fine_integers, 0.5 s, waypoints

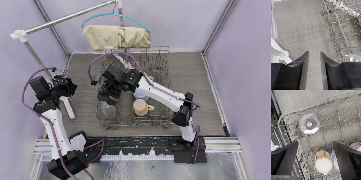R 211 131 254, 18 60 -78, 97 -26 3, 86. L 269 344 271, 87 -23 -44, -25 -97 1, 28. Camera -161 -8 953, 50 1 -87, -1 -100 -2
21136,13078,25415,-20943,-16289,-7584,8598,26949,34377,27112,25331,-3109,15794,2815

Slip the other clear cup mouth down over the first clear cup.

21141,10562,26022,-20962,-16052,-7424,8624,26951,34380,27114,25270,-3038,15843,2818
